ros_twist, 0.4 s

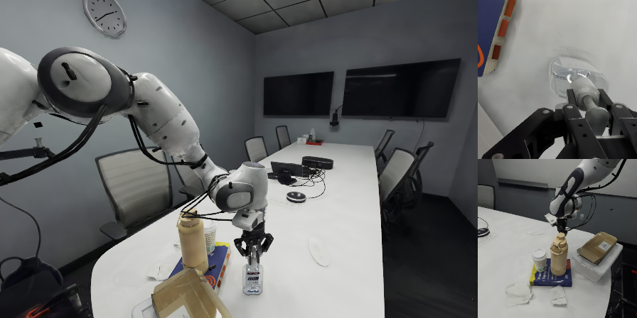R 592 -261 137, -1 0 -100, 71 -70 -1, 26. Camera 104 -516 653, 81 52 -27, 53 -85 -1

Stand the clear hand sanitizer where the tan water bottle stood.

twist: {linear: {x: -0.001, y: -0.001, z: -0.002}, angular: {x: 0.00, y: -0.01, z: 0.01}}
gripper: {position: 0.046}
